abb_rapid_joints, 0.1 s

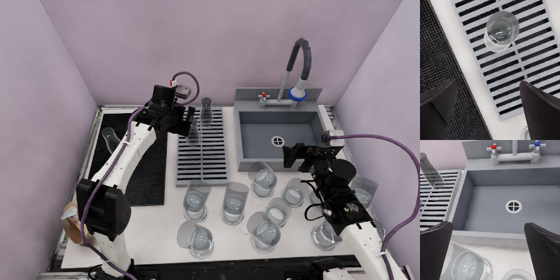R joints 9 53 42 4 2 9, 345 -246 273, 98 13 -13, 11 -98 -15, 85. L joints -18 109 106 -42 2 2, 477 149 216, 66 -24 -71, -35 -94 0, 72. Camera -85 46 934, 57 -1 -82, 0 -100 1
T_ROB_R: MoveAbsJ [9.4,53.2,41.7,3.7,2.1,8.9], vmax, fine, tool0;
T_ROB_R: g_MoveTo 85.2;
T_ROB_L: MoveAbsJ [-17.8,109.3,105.8,-41.7,1.9,1.7], vmax, fine, tool0;
T_ROB_L: g_MoveTo 71.5;

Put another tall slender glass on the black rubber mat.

T_ROB_L: MoveAbsJ [-19.3,111.5,107.0,-39.6,0.2,0.0], vmax, fine, tool0;
T_ROB_L: g_MoveTo 71.6;
